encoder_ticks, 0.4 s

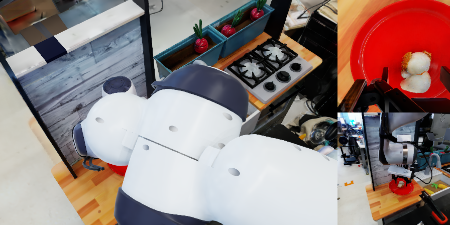R joints 38 68 -28 -96 54 151 22, 603 90 136, 3 -3 -100, 71 71 0, 76. Camera 154 282 1038, 45 -34 -83, -61 -80 0
2483,2821,1732,956,2664,3764,2298,76

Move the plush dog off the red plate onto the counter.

2469,2825,1744,967,2670,3771,2286,23
